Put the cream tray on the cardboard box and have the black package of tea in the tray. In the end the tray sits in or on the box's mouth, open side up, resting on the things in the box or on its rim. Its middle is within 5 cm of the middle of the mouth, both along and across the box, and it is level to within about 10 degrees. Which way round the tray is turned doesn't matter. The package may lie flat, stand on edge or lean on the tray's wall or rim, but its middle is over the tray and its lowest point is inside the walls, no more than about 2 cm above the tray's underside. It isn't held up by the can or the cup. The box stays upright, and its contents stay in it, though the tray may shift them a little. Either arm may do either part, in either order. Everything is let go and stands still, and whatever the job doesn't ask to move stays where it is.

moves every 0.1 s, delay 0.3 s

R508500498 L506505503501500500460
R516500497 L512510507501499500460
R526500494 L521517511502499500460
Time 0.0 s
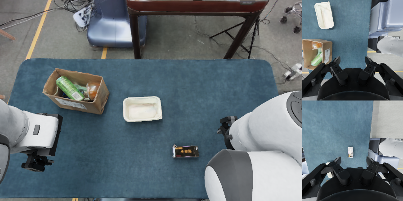C567 R555639272501600501501501400085e555555153 L429639274500600499499499400085e429555156

R529500493 L524520514502499500467
R528500493 L526519515503499500477
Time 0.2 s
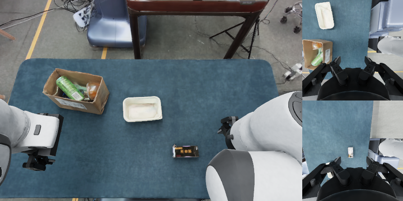C567 R557639272501600501501501400085e555555153 L430640275500600500499500400077e429555157

R526500494 L525519514503499499486
R522500495 L525518514503498499495
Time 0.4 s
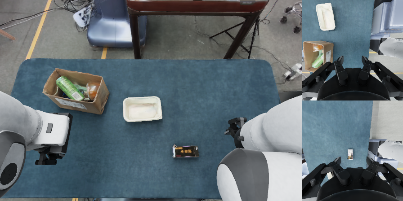C567 R562639271501600501501501400085e554556152 L435643277500600501499501400059e429553160

R521500495 L525519513503498500500
R519499495 L526519514
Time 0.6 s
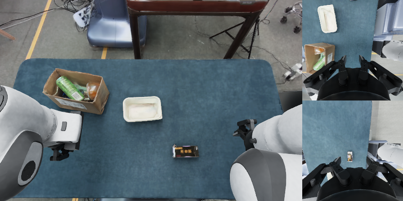C567 R568639270501600501501501400085e554556152 L440647281500600503500503400042e429552163

R518499496 L526519514502499500500
R513499497 L524519515503499499500
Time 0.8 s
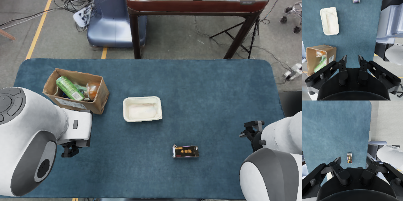C567 R572639270501600501501501400085e554556151 L443650283500600505501505400040e430551166

R511500497 L524519515503499499500
R508500498 L525520513503498500500
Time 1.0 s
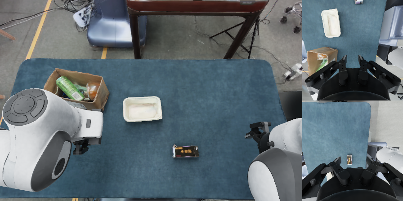C567 R576639269501600501501501400085e554556151 L449654285500600507502507400040e431549171

R508500498 L525520515503498500500
R506500499 L524520515503499500500
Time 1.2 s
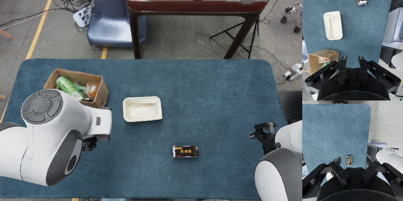C567 R579639268500600501501501400085e554556151 L453658289500600509502509400040e432548176

R505500499 L522520515502499500500
R504500500 L522520515502499501500
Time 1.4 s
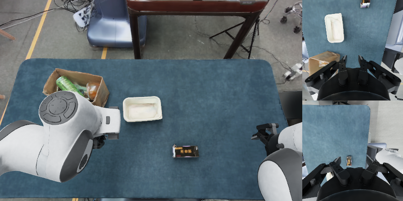C567 R581639268501600501501501400085e554556151 L460663292500599511504511401040e433547183

R504500500 L523520515503499501500
R504500500 L523520515503498500500
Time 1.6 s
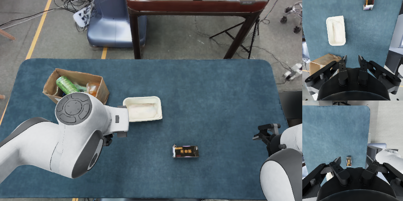C567 R582639267501600501501501400085e554556151 L465667295500599513504513401040e435547189

R503500500 L522521515503498500500
R502500500 L522521515503499501500
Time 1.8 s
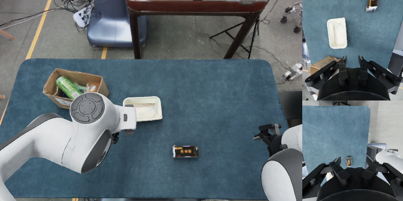C567 R582639267501600501501501400085e554556151 L468670298500599514505514401040e436547194

R502500500 L522521515503499501500
R502500500 L522521514503499500500
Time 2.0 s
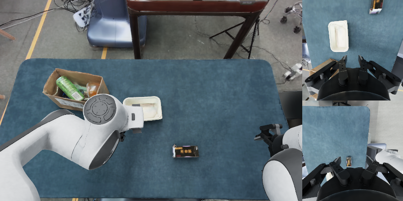C567 R583639267500600501501501400085e554556151 L474676301499599517506517402040e437548203

L521522515503499500500
L513513509
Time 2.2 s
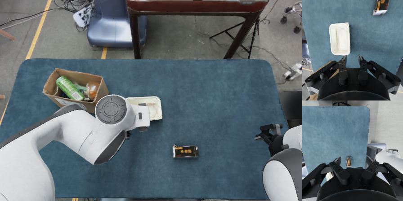C567 R583639267501600501501501400085e554556151 L478679304499598518506518402040e438549208

L511512508501499500500
L510510509502499500500
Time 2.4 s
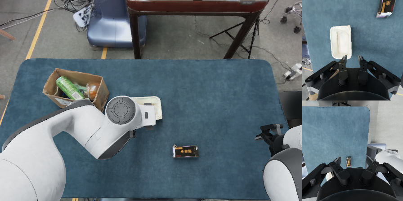C567 R583639267501600501501501400085e554556151 L483684307499598521507521402040e439551217

L514515509
L509511506
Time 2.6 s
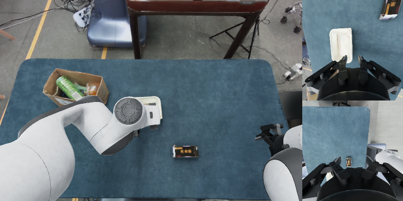C567 R583639267501600501501501400085e554556151 L486687309499598521507522403040e439553221

L505506506501499501500
L504506505
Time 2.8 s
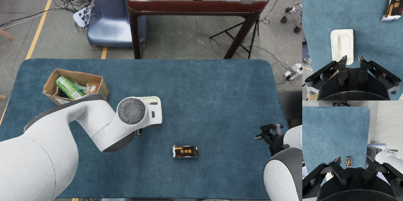C567 R583639267501600501501501400085e554556151 L488690310498597523508523403040e440554224

L507509504501499500500
L505508504
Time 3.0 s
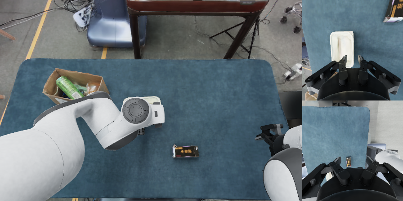C567 R583639267501600501501501400085e554556151 L490691312498597523508523403040e441556228

L503506504
L504506503501500500500
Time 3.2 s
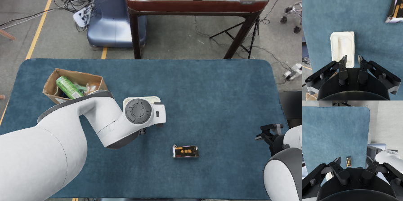C567 R583639267501600501501501400085e554556151 L491693312498597524509524403040e442557229

L505507504
L504506504
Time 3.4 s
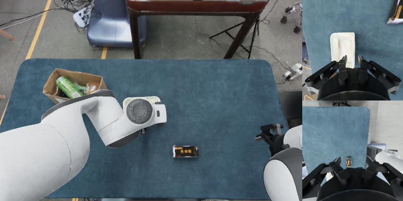C567 R583639267501600501501501400085e554556151 L492694313498597524509524403040e442558230

L502504503
hold
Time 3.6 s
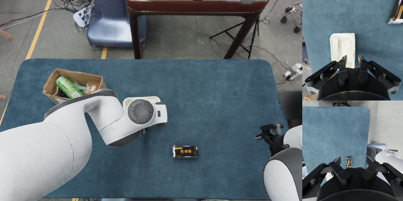C567 R583639267501600501501501400085e554556151 L492695314498597525509525404040e443558231

hold
hold
